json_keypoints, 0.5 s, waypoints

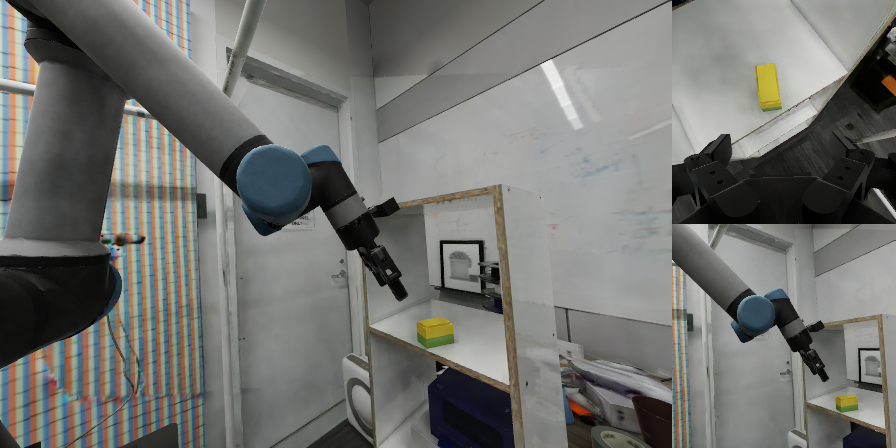R 547 -87 128, 42 -20 -89, -48 -88 -4, 85. Camera 215 -374 244, 58 81 4, 81 -58 -6
{"arm": {"points": [496.2, -63.2, 234.1, 572.1, -40.7, 129.8, 521.6, -132.6, 126.0]}}

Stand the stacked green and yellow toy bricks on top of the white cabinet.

{"arm": {"points": [497.2, -59.2, 162.8, 589.4, -42.5, 71.3, 546.5, -138.2, 70.7]}}
